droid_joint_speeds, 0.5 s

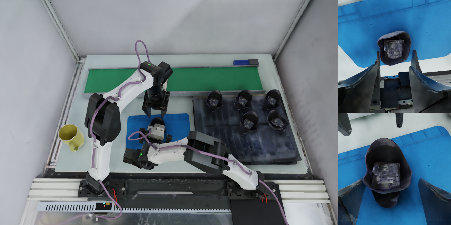R joints 78 133 89 -41 75 90, 244 86 41, 95 -18 -26, -21 -97 -10, 84. L joints -33 119 105 -76 2 -24, 299 88 115, 0 -4 -100, -15 -99 4, 51. Camera -173 9 950, 50 2 -86, 1 -100 -2

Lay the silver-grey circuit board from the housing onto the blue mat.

[-0.07, 0.03, -0.11, 0.38, -0.03, -0.24, 0.00, 0.00, 0.00, 0.00, 0.00, 0.00, 0.00, 0.40]
